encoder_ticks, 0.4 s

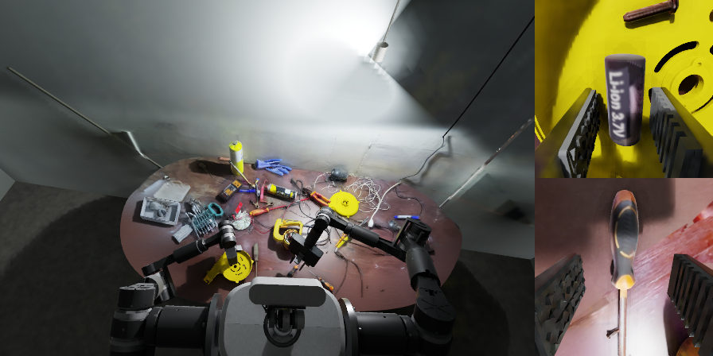R joints -38 73 15 -86 79 83 -81, 328 -100 83, -33 28 -90, 60 80 3, 47. L joints -108 -79 153 -110 -31 108 -2, 360 211 44, -14 -2 -99, -92 -35 14, 29. Camera -97 49 1439, 55 0 -83, 3 -100 2
1617,2878,2219,1071,2947,2995,1125,47,815,1155,3792,800,1693,3280,2023,29

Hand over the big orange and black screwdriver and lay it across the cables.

1617,2878,2219,1071,2947,2995,1125,47,713,1080,3731,800,1522,3468,1942,27
